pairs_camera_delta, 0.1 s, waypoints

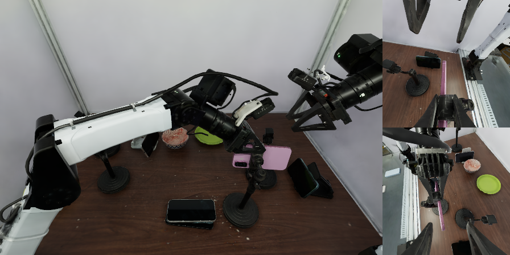R 251 -16 443, -72 50 49, 21 -52 83, 53. L 172 49 466, 86 47 19, -3 43 -90, 22. Camera 583, 0 -77 -63

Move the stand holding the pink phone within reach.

R: position x=-8 y=+8 z=-19 rotation rx=-2.2 ry=-2.7 rz=+1.4 grip=+1 | L: position x=+3 y=+4 z=-8 rotation rx=-0.6 ry=+2.3 rz=+0.7 grip=-22
